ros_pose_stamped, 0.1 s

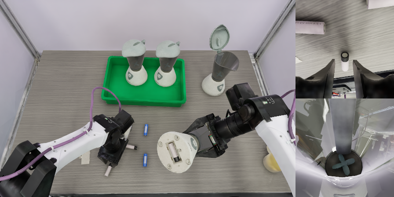R 191 -124 249, -9 70 -71, -89 -38 -26, 62. L 192 141 28, -4 1 -100, -37 -93 0, 28. Camera -3 7 850, 50 -1 -86, -1 -100 1
right_pose: {position: {x: 0.1914, y: -0.1240, z: 0.2494}, orientation: {x: -0.797, y: 0.468, z: 0.235, w: 0.301}}
right_gripper: {position: 0.0622}
left_pose: {position: {x: 0.1924, y: 0.1412, z: 0.0277}, orientation: {x: -0.982, y: 0.188, z: 0.020, w: 0.002}}
left_gripper: {position: 0.0278}

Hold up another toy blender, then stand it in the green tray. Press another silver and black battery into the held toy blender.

right_pose: {position: {x: 0.1913, y: -0.1240, z: 0.2492}, orientation: {x: -0.797, y: 0.468, z: 0.236, w: 0.300}}
right_gripper: {position: 0.0218}
left_pose: {position: {x: 0.1905, y: 0.1427, z: 0.0187}, orientation: {x: -0.982, y: 0.184, z: 0.030, w: 0.007}}
left_gripper: {position: 0.0281}
